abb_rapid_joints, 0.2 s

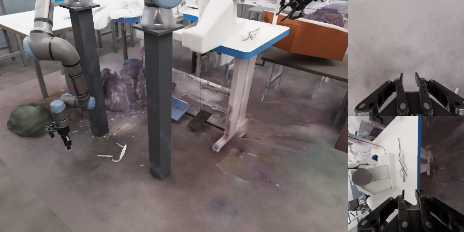R joints -125 -133 -79 -86 120 -45, 495 -647 908, -4 64 -77, 2 -77 -64, 35. L joints -230 -230 -56 16 90 50, -292 238 86, -1 0 -100, 17 99 0, 40. Camera -857 -1141 1213, 63 54 -55, 66 -75 2
T_ROB_R: MoveAbsJ [-124.8,-132.7,-79.4,-85.6,120.3,-45.0], vmax, fine, tool0;
T_ROB_R: g_MoveTo 35.3;
T_ROB_L: MoveAbsJ [-229.8,-230.1,-55.8,16.2,90.0,49.8], vmax, fine, tool0;
T_ROB_L: g_MoveTo 39.7;

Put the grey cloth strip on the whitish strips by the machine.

T_ROB_R: MoveAbsJ [-125.2,-132.5,-80.6,-85.0,120.6,-45.0], vmax, fine, tool0;
T_ROB_R: g_MoveTo 57.1;
T_ROB_L: g_MoveTo 39.5;
